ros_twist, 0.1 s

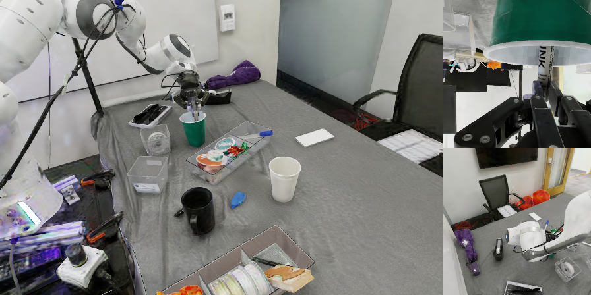R 538 139 152, -25 -89 -38, 96 -27 0, 14. Camera 244 -727 617, 34 75 -57, 89 -45 -6

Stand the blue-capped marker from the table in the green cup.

twist: {linear: {x: 0.000, y: 0.000, z: 0.000}, angular: {x: 0.00, y: 0.00, z: 0.00}}
gripper: {position: 0.000}
